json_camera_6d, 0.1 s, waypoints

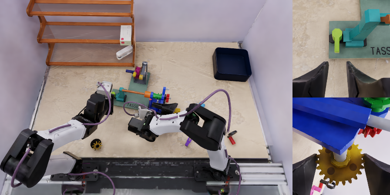R 125 62 981, 42 -57 71, 7 -76 -65, 76. L -178 21 1006, 18 -49 85, 98 19 -10, 31. Camera 966, 1 -48 -88
{"right": {"position": [0.125, 0.062, 0.981], "rotation": [-0.903, -0.325, 0.281, 0.070, -0.757, -0.650], "gripper": 0.076}, "left": {"position": [-0.178, 0.021, 1.006], "rotation": [0.110, -0.850, -0.516, 0.978, 0.185, -0.097], "gripper": 0.031}}

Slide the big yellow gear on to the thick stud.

{"right": {"position": [0.115, 0.062, 0.981], "rotation": [-0.902, -0.326, 0.283, 0.073, -0.762, -0.643], "gripper": 0.035}, "left": {"position": [-0.179, 0.022, 1.006], "rotation": [0.104, -0.847, -0.521, 0.978, 0.181, -0.099], "gripper": 0.032}}
